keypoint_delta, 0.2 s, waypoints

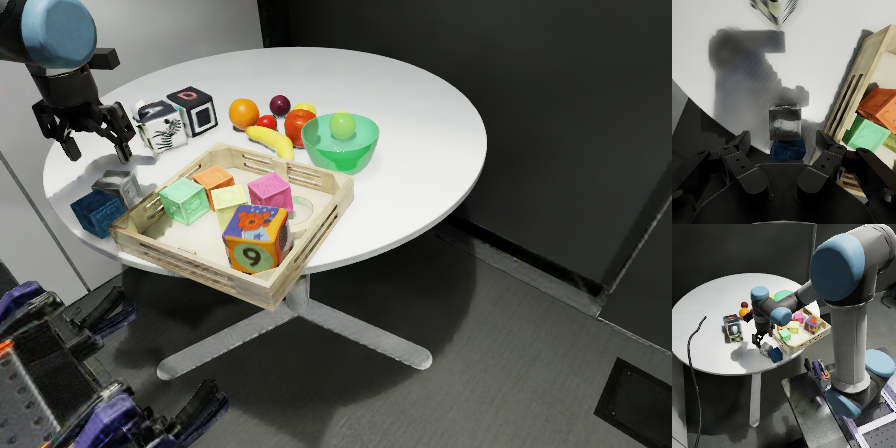R -408 383 608, 0 100 0, 99 0 -13, 85. Camera 482, -1 67 75, 100 2 0

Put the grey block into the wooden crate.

R504521499499499499499500503
